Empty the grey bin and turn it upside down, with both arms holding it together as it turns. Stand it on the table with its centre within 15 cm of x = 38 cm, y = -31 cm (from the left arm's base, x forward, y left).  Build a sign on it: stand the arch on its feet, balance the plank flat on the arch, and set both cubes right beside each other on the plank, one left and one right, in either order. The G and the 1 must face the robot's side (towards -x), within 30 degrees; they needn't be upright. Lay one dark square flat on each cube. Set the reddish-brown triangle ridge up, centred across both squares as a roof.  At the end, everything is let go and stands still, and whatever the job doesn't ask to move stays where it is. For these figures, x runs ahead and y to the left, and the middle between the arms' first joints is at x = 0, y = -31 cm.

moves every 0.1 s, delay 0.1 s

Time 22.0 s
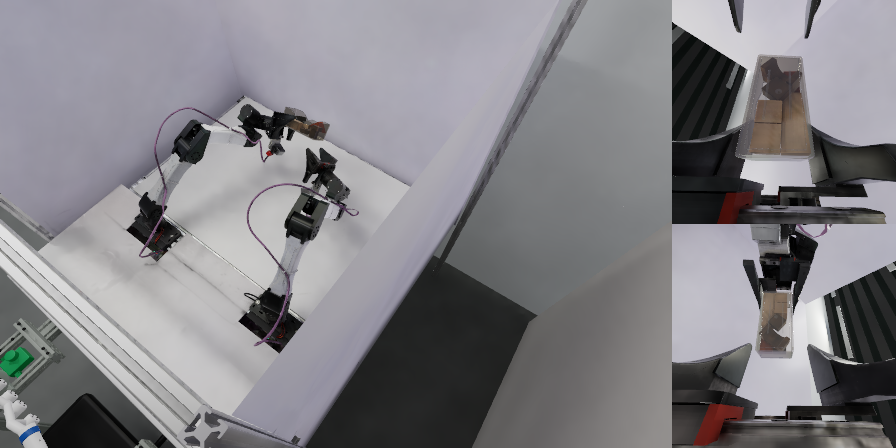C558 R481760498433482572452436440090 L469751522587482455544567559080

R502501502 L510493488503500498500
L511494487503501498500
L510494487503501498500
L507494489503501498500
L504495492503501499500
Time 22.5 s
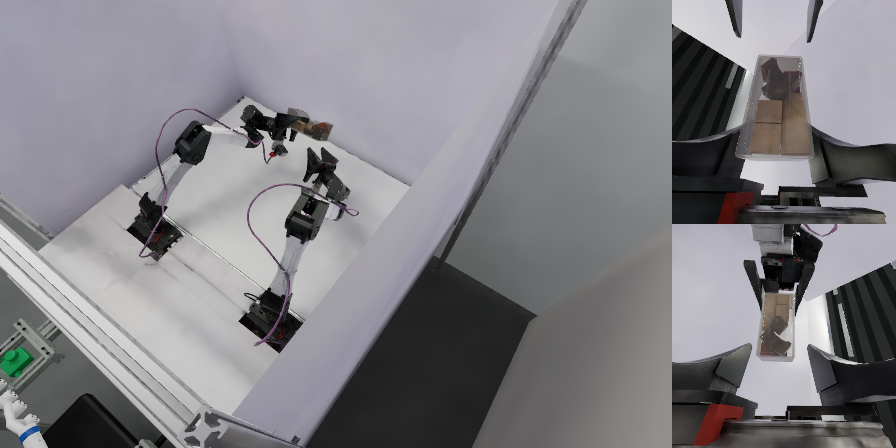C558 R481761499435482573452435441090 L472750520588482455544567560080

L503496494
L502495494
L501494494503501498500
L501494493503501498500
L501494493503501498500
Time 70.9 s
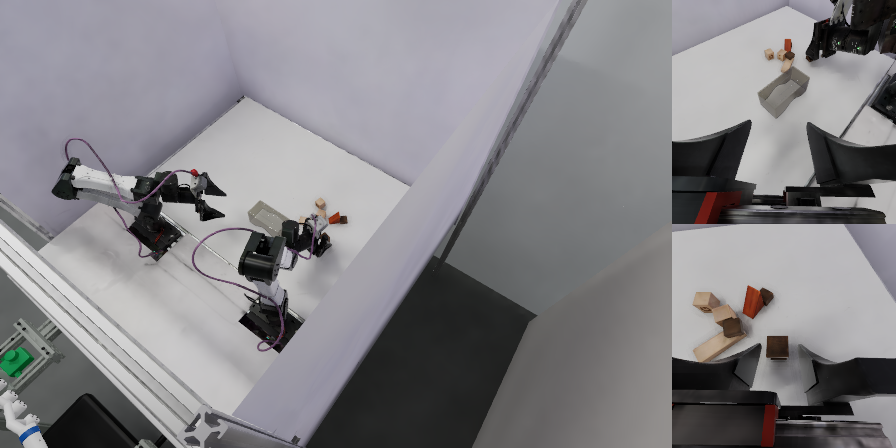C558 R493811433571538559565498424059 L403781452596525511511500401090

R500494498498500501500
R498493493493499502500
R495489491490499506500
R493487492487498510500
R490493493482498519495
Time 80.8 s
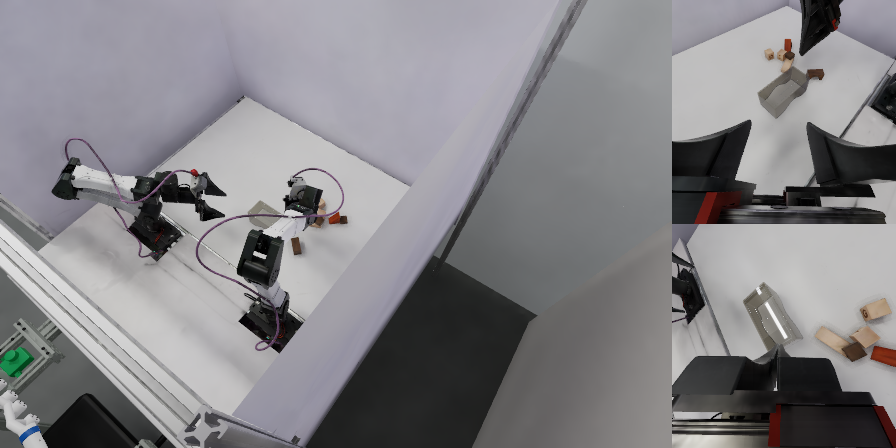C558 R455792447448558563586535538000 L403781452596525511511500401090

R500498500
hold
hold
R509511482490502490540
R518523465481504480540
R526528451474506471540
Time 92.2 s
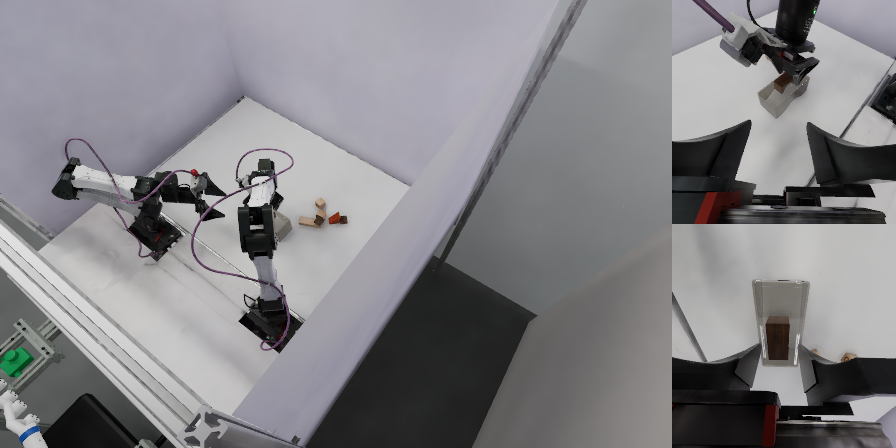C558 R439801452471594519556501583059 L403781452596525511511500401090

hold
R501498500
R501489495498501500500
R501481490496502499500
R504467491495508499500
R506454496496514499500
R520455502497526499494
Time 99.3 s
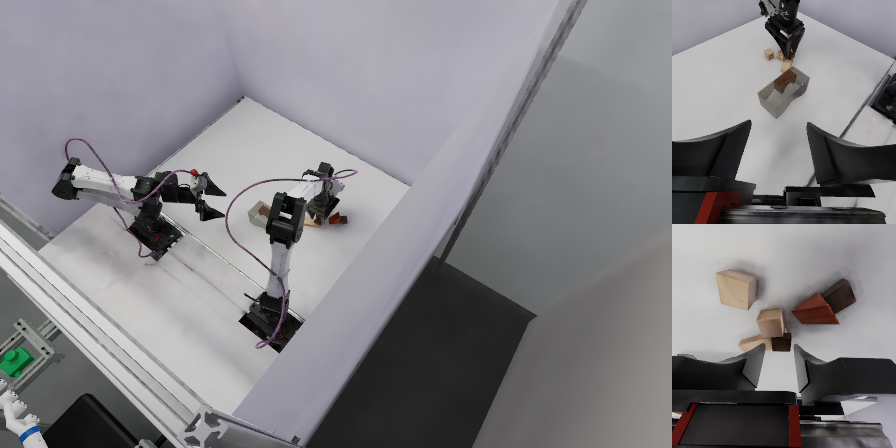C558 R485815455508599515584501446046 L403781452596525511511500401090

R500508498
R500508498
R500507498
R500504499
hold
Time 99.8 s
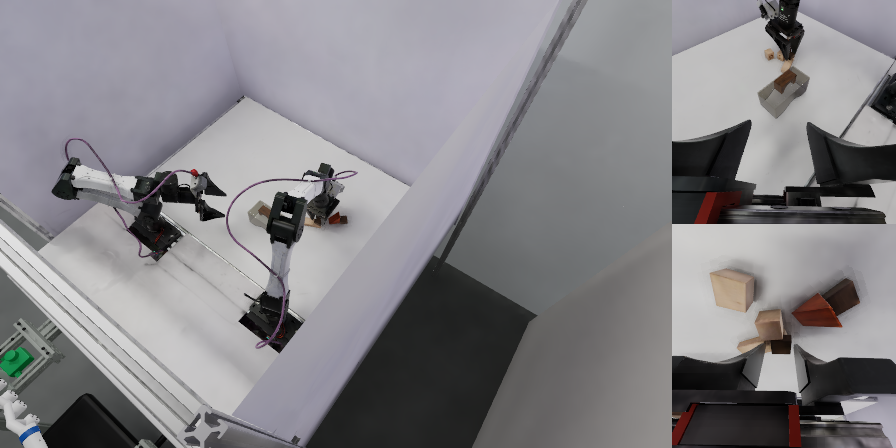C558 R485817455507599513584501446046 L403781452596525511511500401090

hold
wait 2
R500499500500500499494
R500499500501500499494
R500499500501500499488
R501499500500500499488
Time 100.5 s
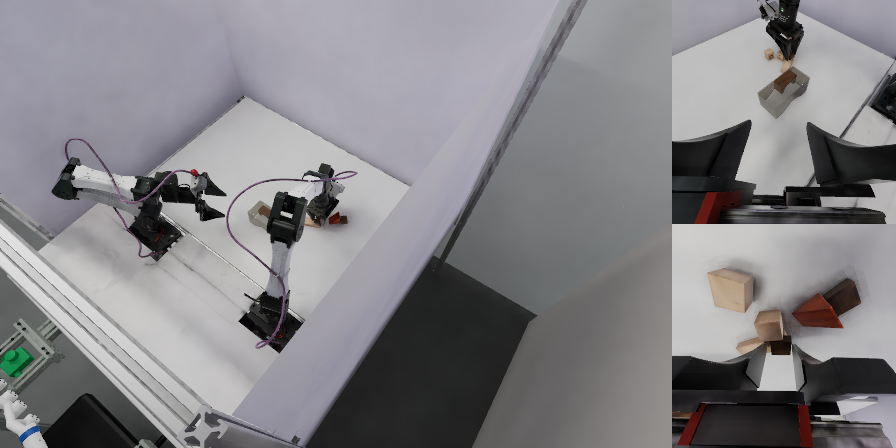C558 R485817455507599513584501446039 L403781452596525511511500401090

R501498500500500499488
R501498501501500499488
R501498501501501499488
R501498501501501499494
R501498501501501499494
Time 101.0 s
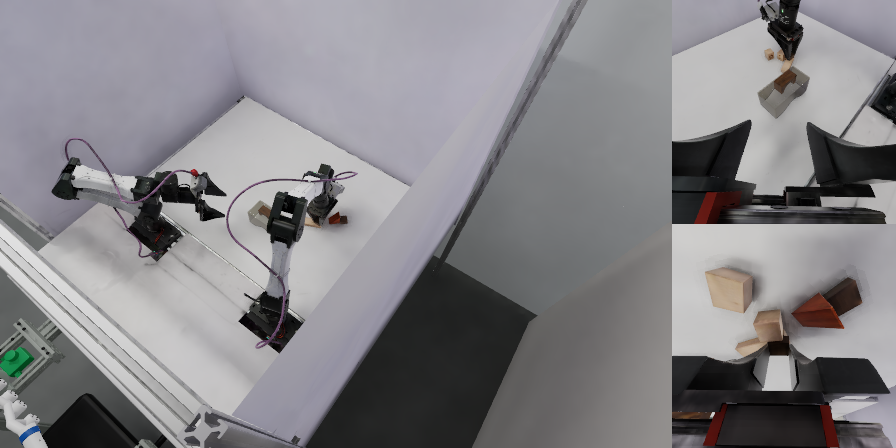C558 R485817455507599513584501446029 L403781452596525511511500401090

R500484497500498499494
R498469493500495499504
R499467481500488500500
R500467471501481500500
R501478463501476500500
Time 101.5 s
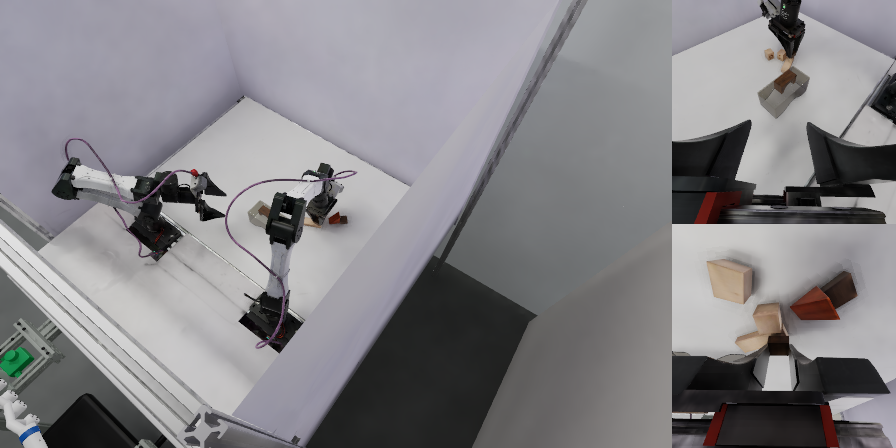C558 R485812452508599514587500451029 L403781452596525511511500401090

R500492458500473501500
R501505463500472501500
R501510472501472501500
R502507484503476501500
R502507494505481501500
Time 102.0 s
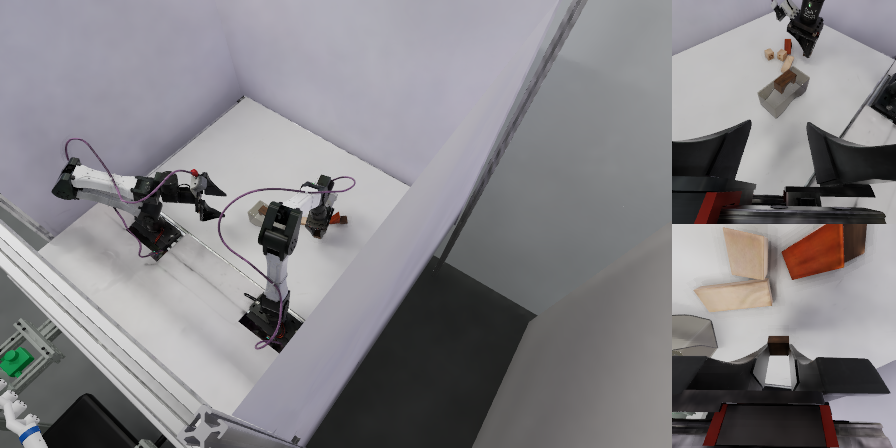C558 R485813435504599510597499475029 L403781452596525511511500401090

R502507501505485501500
R501508502505488501500
R500507503504490501500
R499507503504491501500
R499506503503493501500
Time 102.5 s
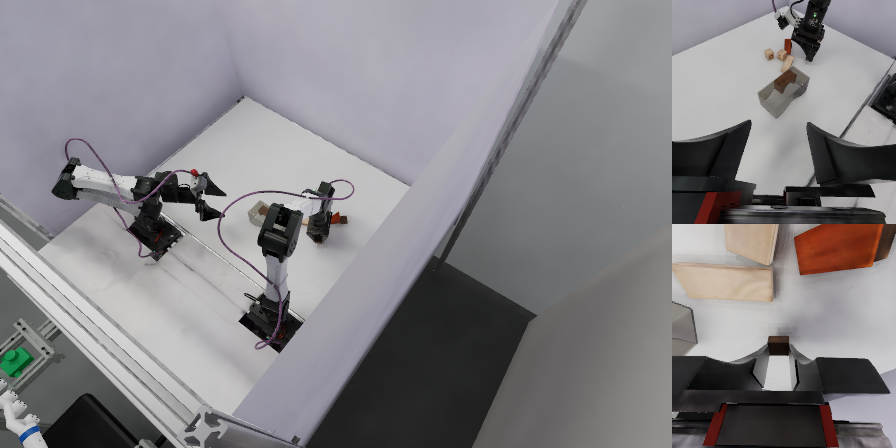C558 R486817433503599513599499487029 L403781452596525511511500401090

R499506503503495502500
R499507504502496502500
R499507503502497502500
R498506502501497502500
R497506501501497503500
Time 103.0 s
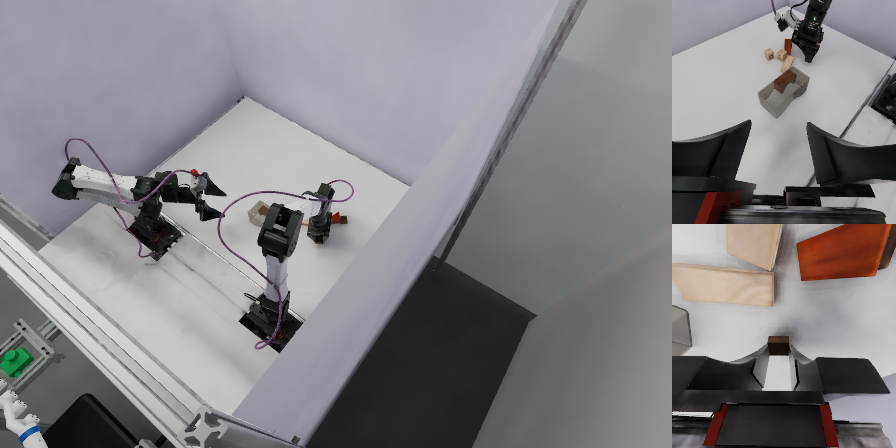C558 R487819434503599515599498489029 L403781452596525511511500401090

R497505500500497503500
R497505500500497503500
R497504499500497503500
R497504499500497503500
R497504499499498503500
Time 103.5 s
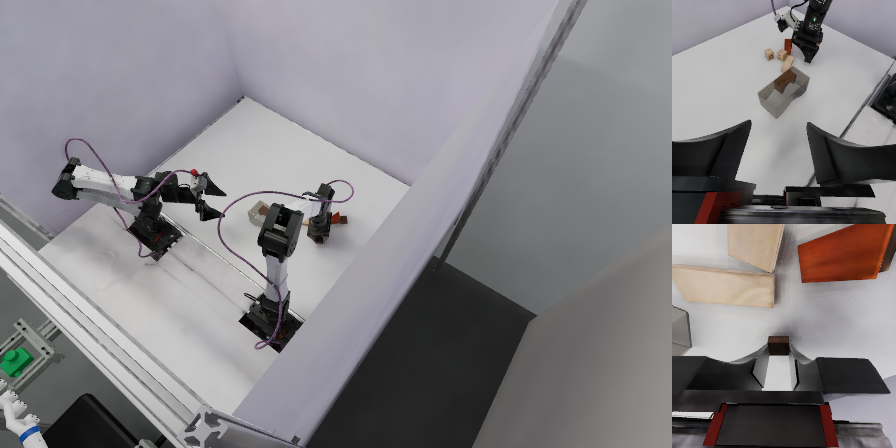C558 R486819434502599516600499490030 L403781452596525511511500401090

R498503500
R499503500
hold
hold
R501498501
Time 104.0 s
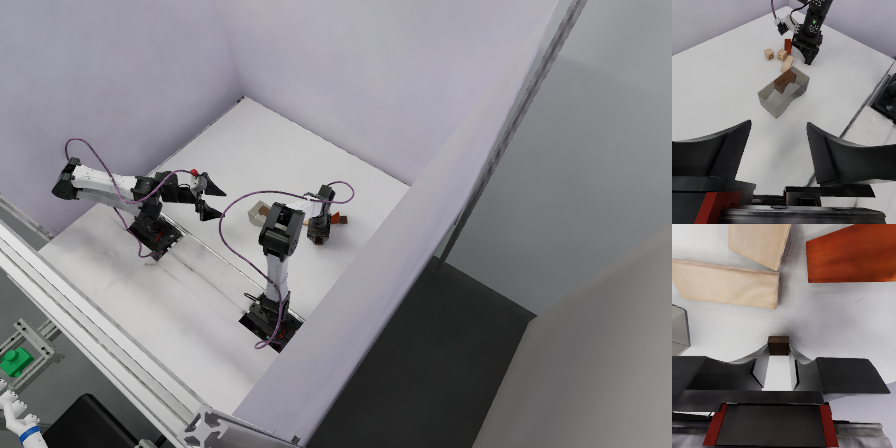C558 R486820434500599515600501491030 L403781452596525511511500401090

R501498501
R501498501
R501498501
R500498501
R500498501
R501498501
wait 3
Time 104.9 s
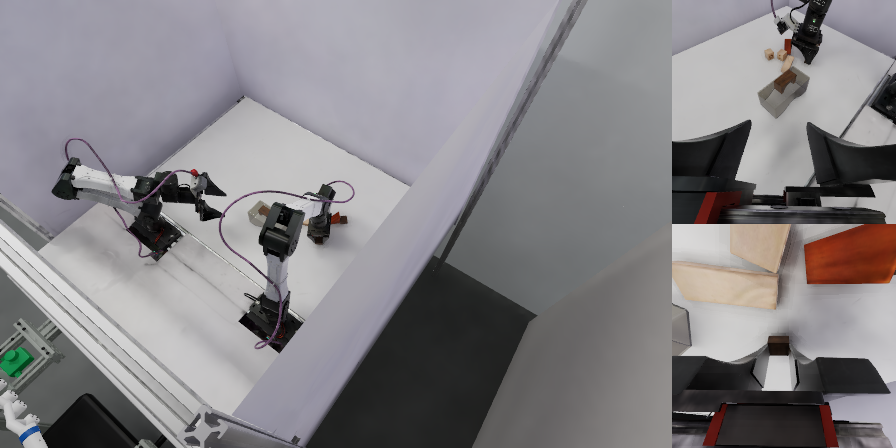C558 R486820434500599515600501491030 L403781452596525511511500401090

hold
hold
R500500500500500499531
R500500500500500499531
R500500500501500500524
hold
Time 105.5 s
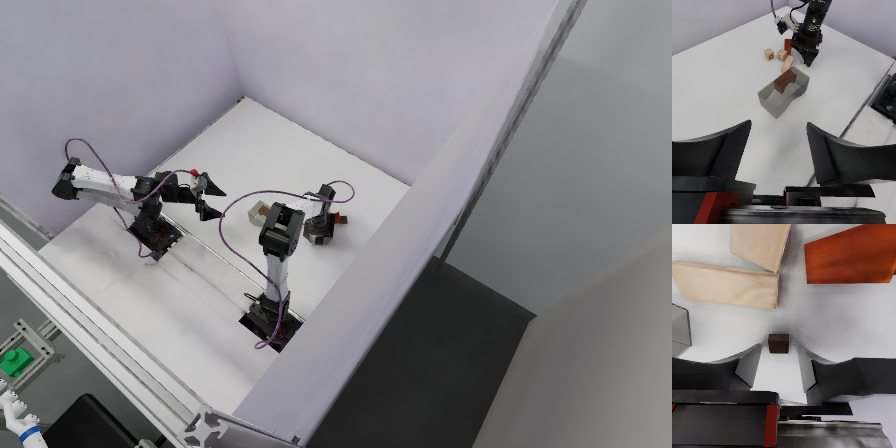C558 R486820434500599515600501491059 L403781452596525511511500401090

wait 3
R498491496499499500500
R497482492497498501500
R496471494498492502500
R497460498500486502500
R495459508505475502494
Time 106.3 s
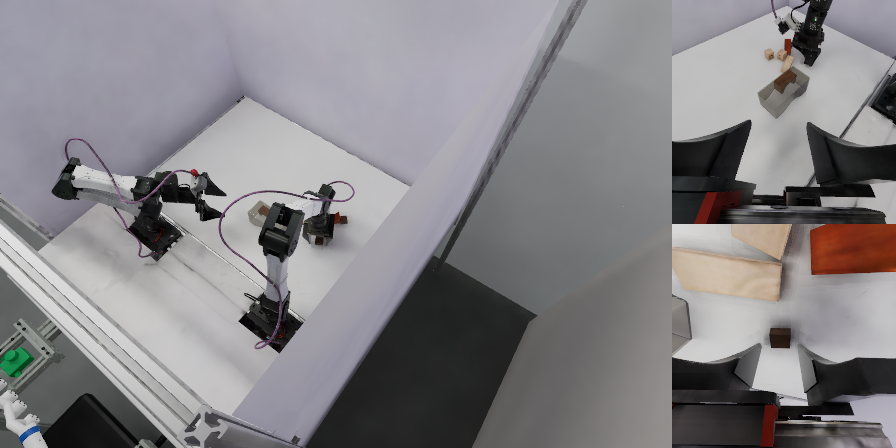C558 R485816433498599512600503496059 L403781452596525511511500401090

R492464512506466503494
R486473516506458504500
R482478519505453505500
R478482522505450505500
R475488524504449506500
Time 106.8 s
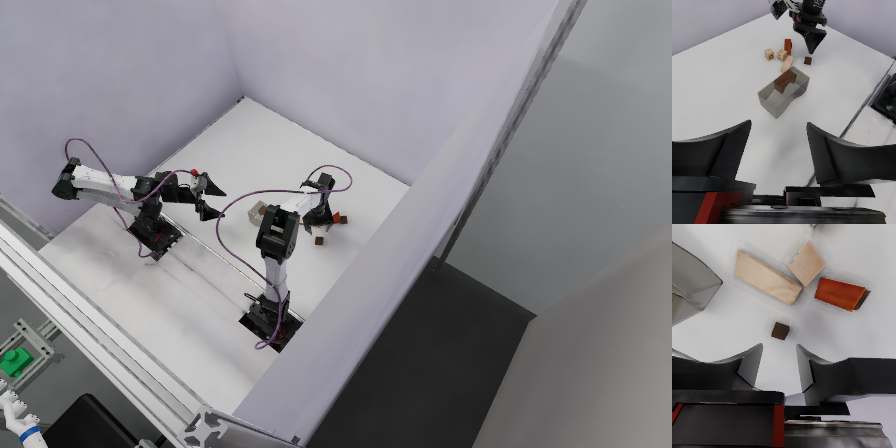C558 R484805440489598519592503538054 L403781452596525511511500401090

R475496522503449506500
R475500520502450506500
R474501521503450506500
R474502522503450506500
R476506522504453506500
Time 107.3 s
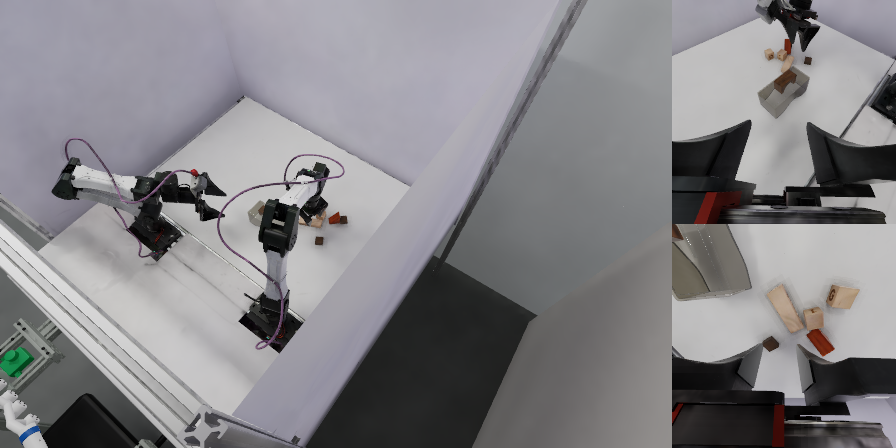C558 R479804451476596514557502582054 L403781452596525511511500401090

R478510520504456505500
R482518511501467505500
R486522504499476505500
R488517500498485505500
R490509499499491504500
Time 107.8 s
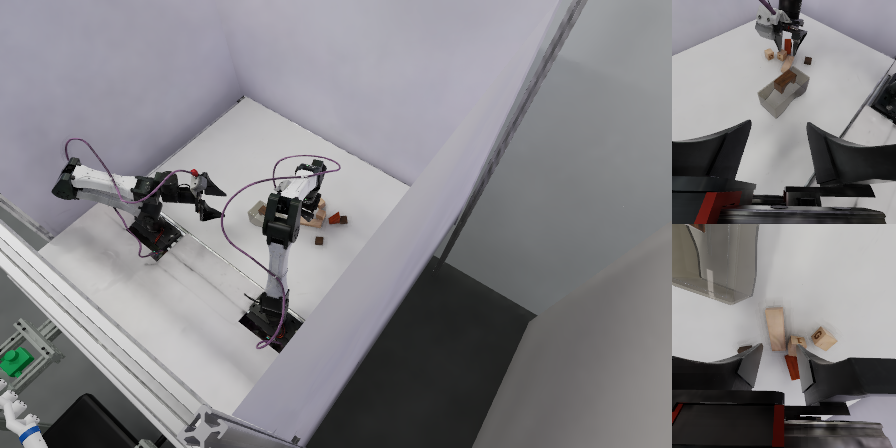C558 R476810457470595507523500597054 L403781452596525511511500401090

R490503499499494504500
R490501498499496504500
R490501498499497504500
R491501498499498503500
R492501497498498503500
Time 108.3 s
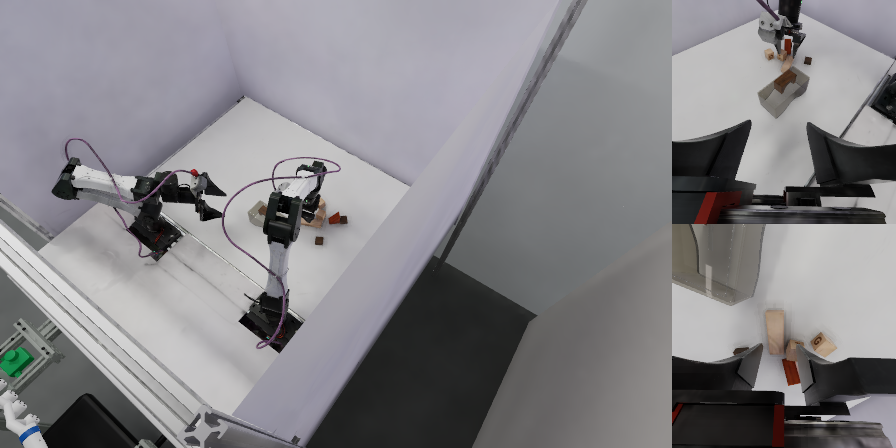C558 R475810458468595507519500598054 L403781452596525511511500401090

R493501497498499502500
R495501497
R498501499
hold
hold
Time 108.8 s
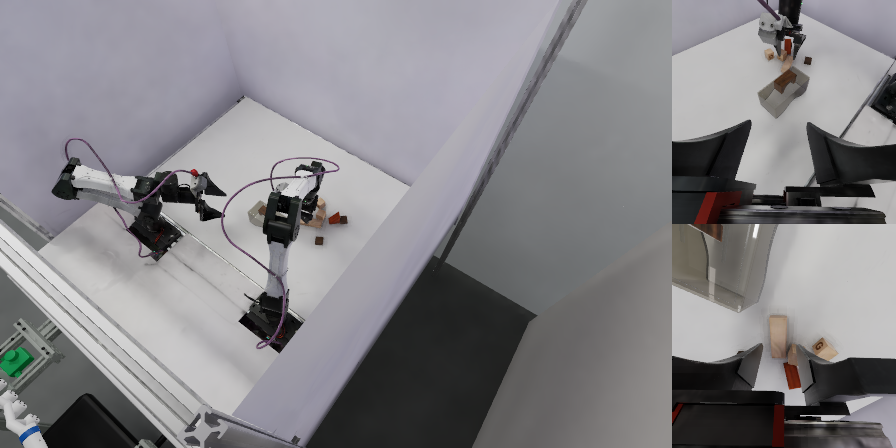C558 R473811457466594505518502598054 L403781452596525511511500401090

hold
hold
R501499501
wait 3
R500501499500500500494
R500503498500501500494
R499505498500501500493
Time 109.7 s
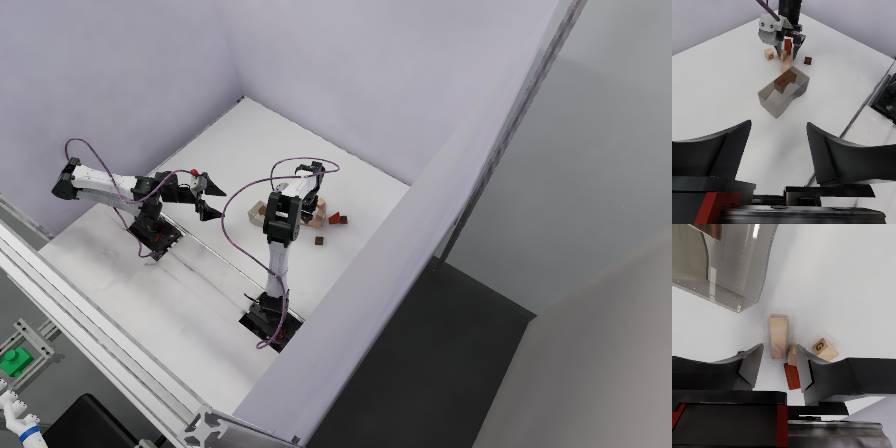C558 R473811457466594504518502598049 L403781452596525511511500401090

R499507497
R499507496
R499506495
R499505496
R499504497
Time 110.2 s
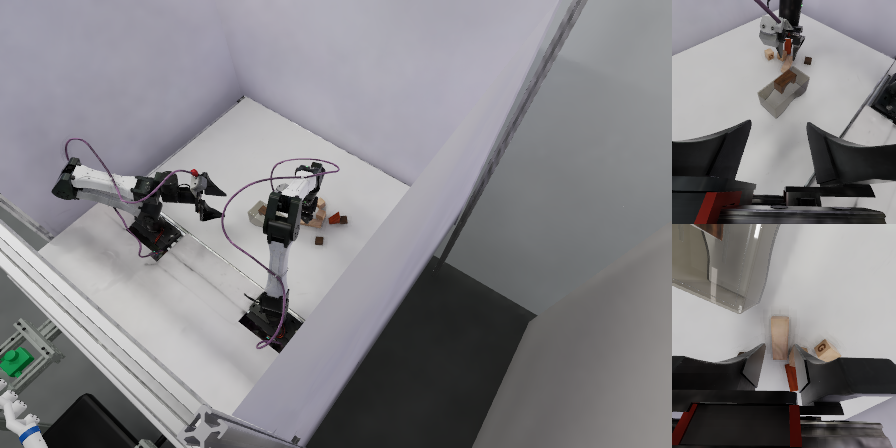C558 R473812456466594504518502598046 L403781452596525511511500401090

R499504497
R499504497
R499502498
hold
R500498501
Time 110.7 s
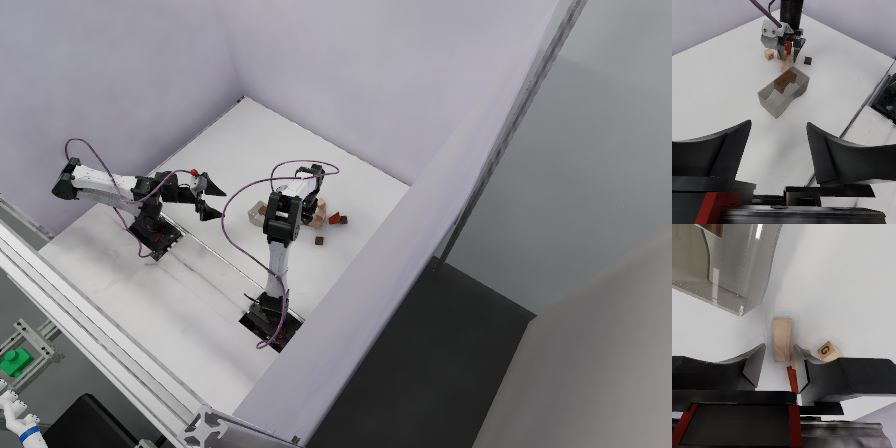C558 R473813455466594503519503598046 L403781452596525511511500401090

R500497501
R500497500
R500496500
R500497500
R500497500
R500497500
R500498500
hold
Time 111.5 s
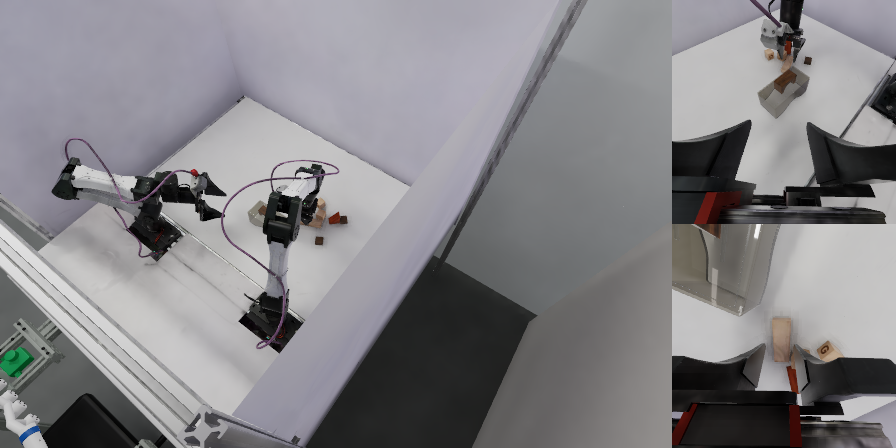C558 R473813456466594504519502598046 L403781452596525511511500401090

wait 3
R500506500
R500511500
R500514500
R500514502
R500514503
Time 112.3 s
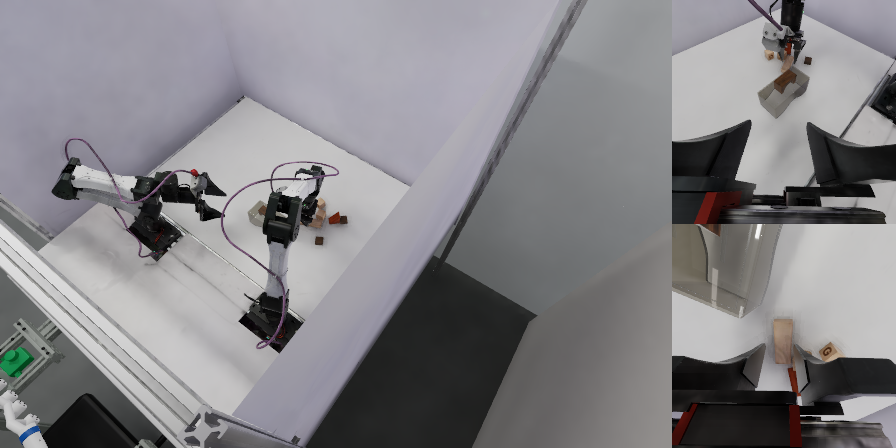C558 R473815455466594504519503598046 L403781452596525511511500401090

R500515503
R500516502
R500517501
R500516502
R500514501
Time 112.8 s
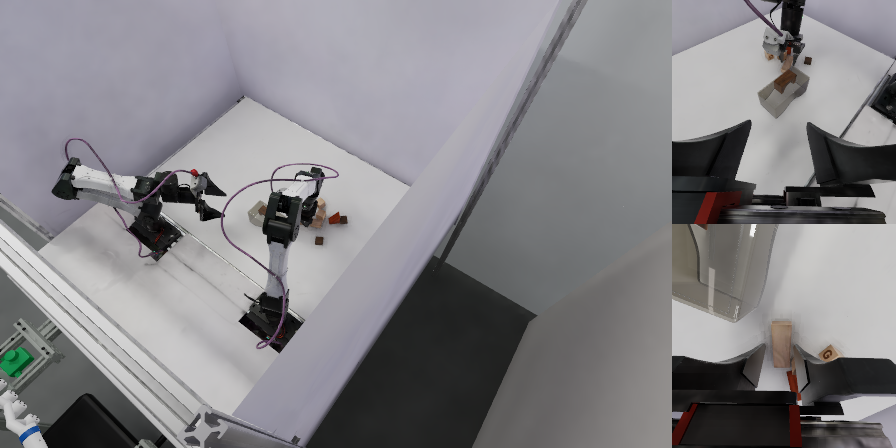C558 R473817455467594506519501598046 L403781452596525511511500401090

R500513500
R500513499
R500513499
R500512499
R499512499
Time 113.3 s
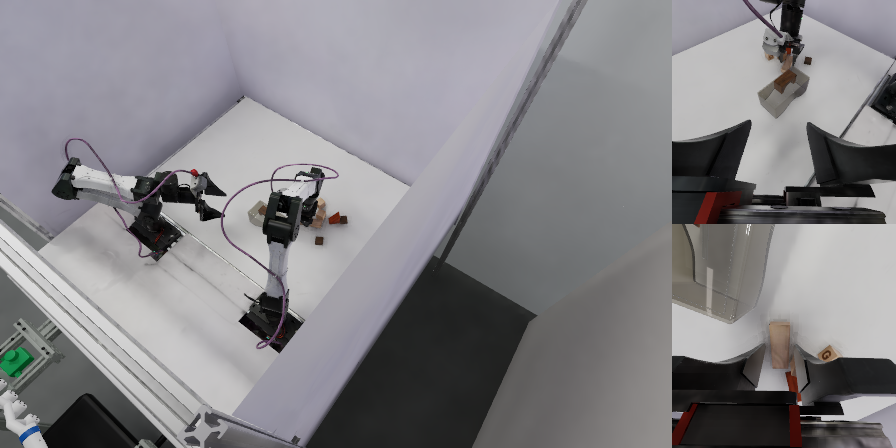C558 R473818456467594506519501598046 L403781452596525511511500401090

R500509499
R500504500
hold
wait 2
R500499501500500500494
R500499501500500500494
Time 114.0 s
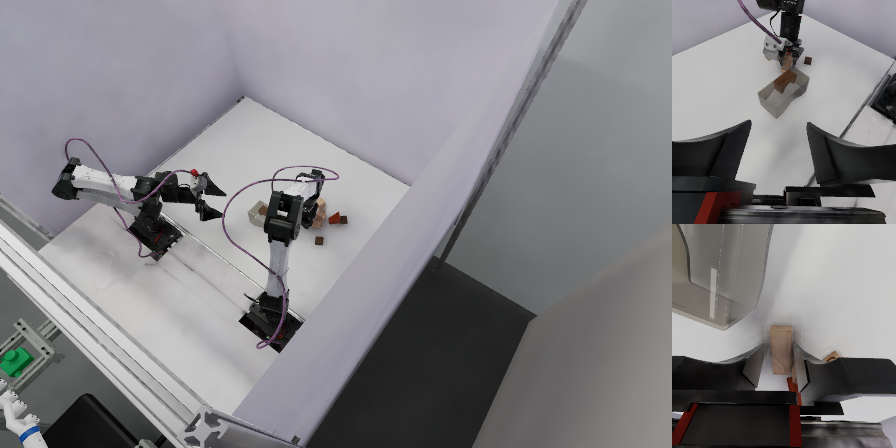C558 R473820455466594504519503598044 L403781452596525511511500401090

R500499500500500500488
R500499500500500500488
R500499501500500500488
R500499500500500500488
R500499500500500500488
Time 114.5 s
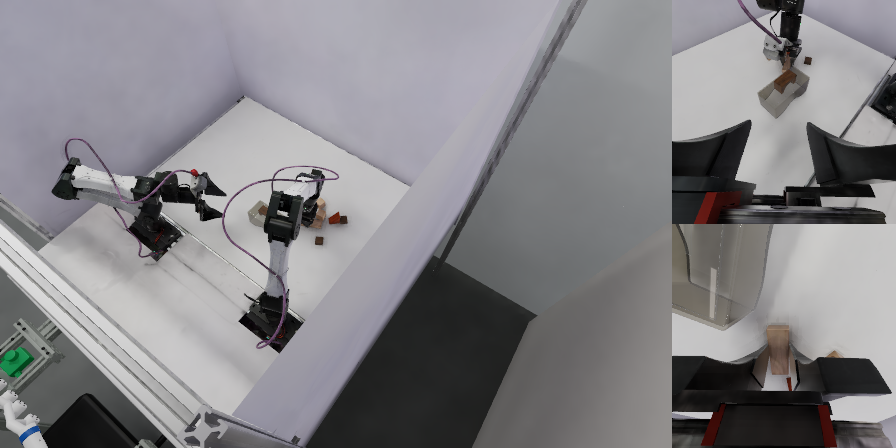C558 R473820455466594504519502598030 L403781452596525511511500401090

R500499501500500500494
R500499501501500500494
R500478501501500500494
R501457501501500500504
R499434501501502500500
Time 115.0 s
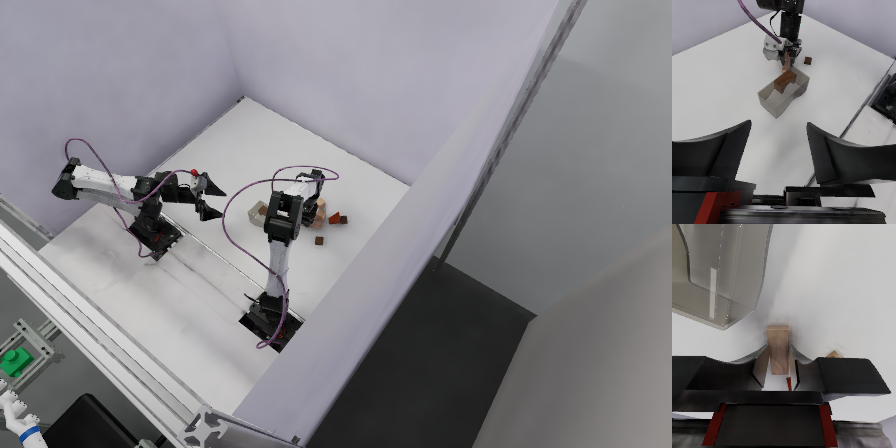C558 R473818456466594504519503598030 L403781452596525511511500401090

R496418500501503499500
R479416494500509500500
R462420489499514500500
R445433485497518501500
R437443485497521501500
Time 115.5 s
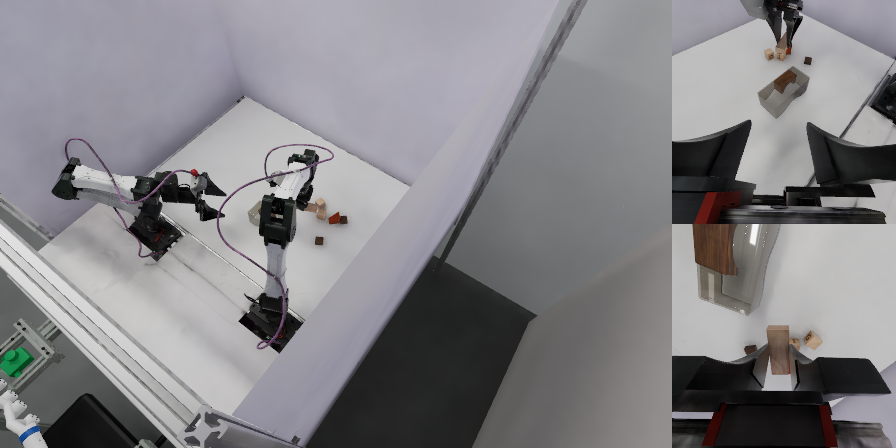C558 R464793459467594509526499596030 L403781452596525511511500401090

R443456489497521501500
R453465491498521500500
R462469494500521499500
R477475496501517498500
R478484498503516498500
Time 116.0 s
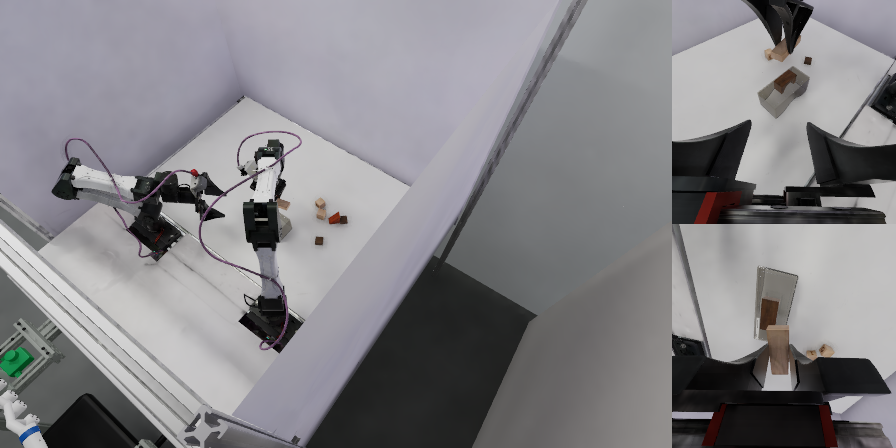C558 R442785456468594508543507590030 L403781452596525511511500401090

R479492501505515497500
R478498503505515497500
R481500503505512498500
R492504505505510498500
R502505506506507498500
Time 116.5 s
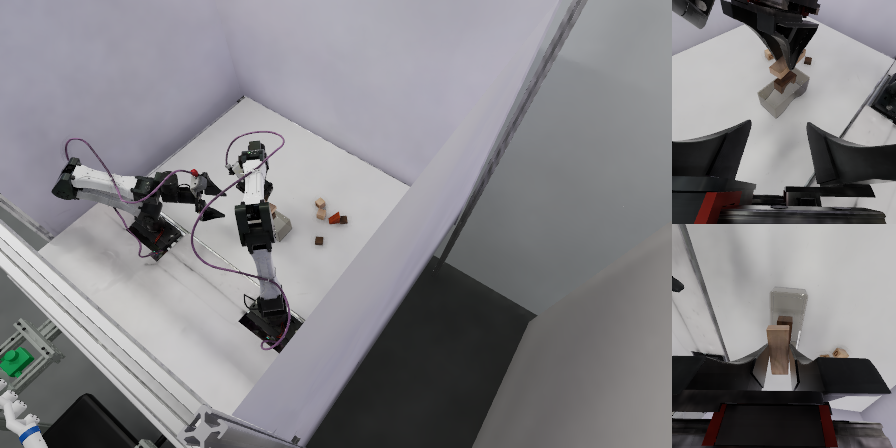C558 R432787454470595511554507584030 L403781452596525511511500401090

R506505506506505498500
R506502507507503498500
R506499507508503499500
R506498507507502499500
R505498506507502499500
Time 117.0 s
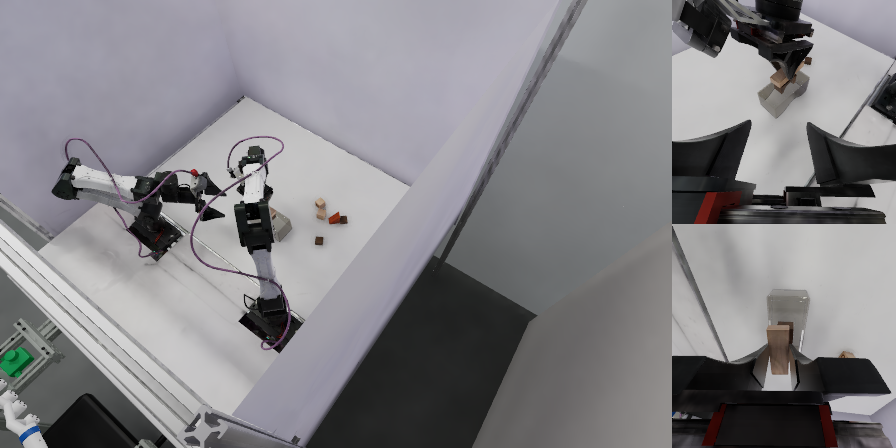C558 R432793454471595511556507582030 L403781452596525511511500401090

R505497506507502499500
R506497505506502499500
R506494505506502499500
R506491506507501499500
R506490505506501498500
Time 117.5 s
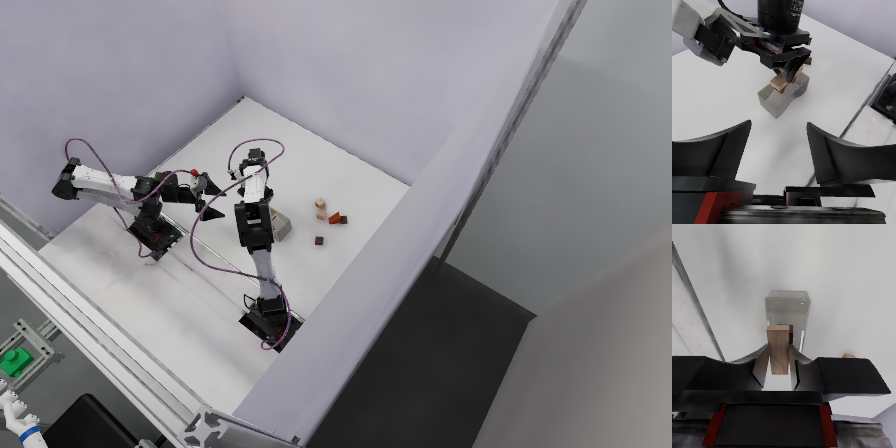C558 R432795455471595512556507582030 L403781452596525511511500401090

R506490504506501498500
R506490504506501498500
R506490503506501498500
R505490503505501499500
R504493503504501499500
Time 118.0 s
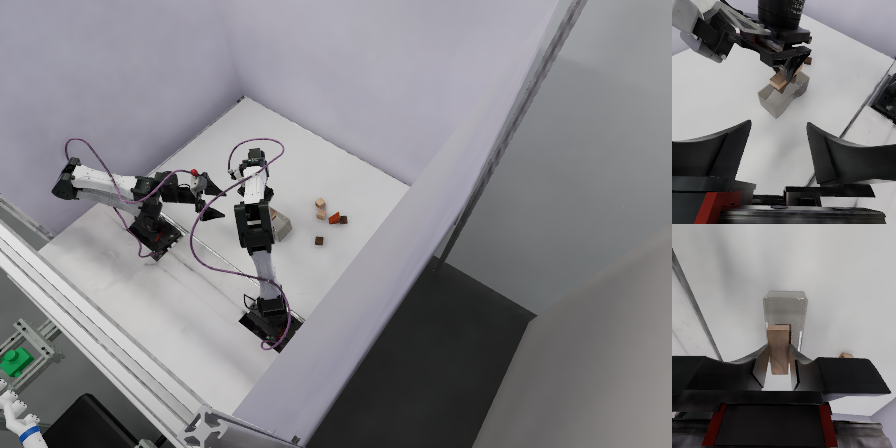C558 R433793455472595516557503582030 L403781452596525511511500401090

R502498503
R501502501
R501503500
R500502499
hold
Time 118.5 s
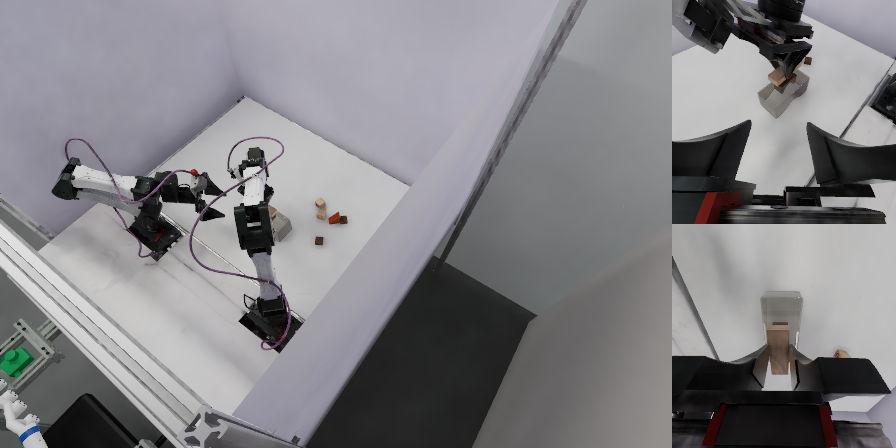C558 R433792456473595518557501582030 L403781452596525511511500401090

hold
R500502500
R501504500499501500500
R501506500
R501508501
R501508501
R501508501
R501508501
